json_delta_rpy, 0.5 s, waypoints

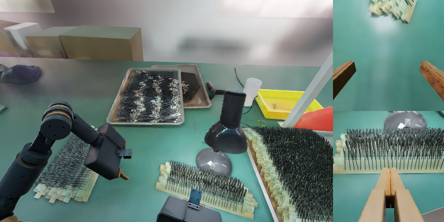R 453 -84 73, 70 -23 -67, -31 -95 1, 0. L 565 132 72, 2 -44 -90, -100 -3 0, 72. Base. Camera 266 0 573, 77 -1 -64, 0 -100 1

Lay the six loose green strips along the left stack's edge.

{"right": {"position": {"x": 0.7, "y": 0.5, "z": 0.1}, "rotation": {"roll": 0.0, "pitch": 0.0, "yaw": 0.1}}, "left": {"position": {"x": 1.0, "y": 0.8, "z": -0.8}, "rotation": {"roll": 0.0, "pitch": 0.0, "yaw": 0.1}, "grip": 0.99}, "base": {"forward": -0.9, "left": -17.4, "turn_left": 0.1}}
